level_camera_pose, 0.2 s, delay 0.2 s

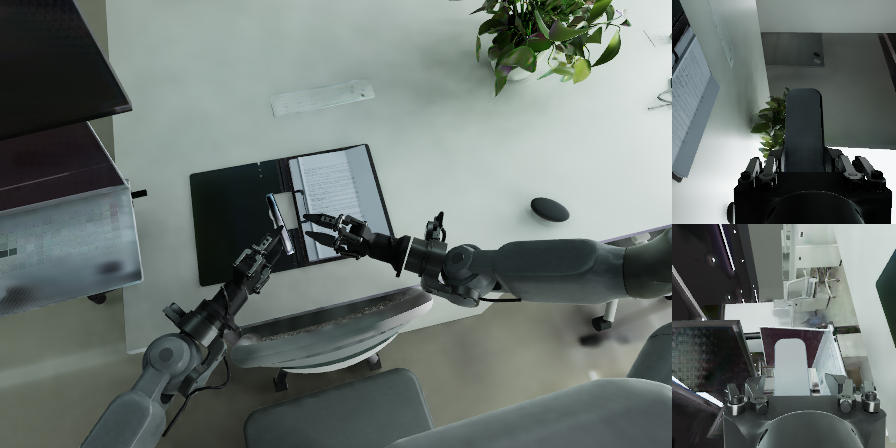R -51 805 377, -95 2 32, 1 100 -3, 70. L -103 803 355, 55 3 83, -3 -100 5, 45. Camera 1092, 0 90 43, 100 0 0
R487701344405502532501600497070 L474701339555503583497400505045

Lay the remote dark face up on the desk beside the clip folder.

R481701346405502532501600497064 L474701339555503583498400505000
